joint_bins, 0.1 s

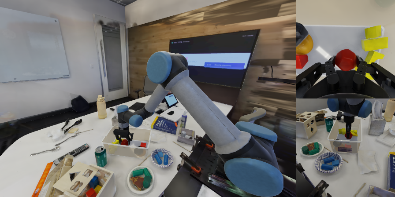R joints -179 -38 96 -147 -90 235, 639 144 37, -1 0 -100, 82 58 0, 53. Camera 75 534 645, 62 -71 -34, -74 -67 3

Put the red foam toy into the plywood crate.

128 126 129 129 128 128 41
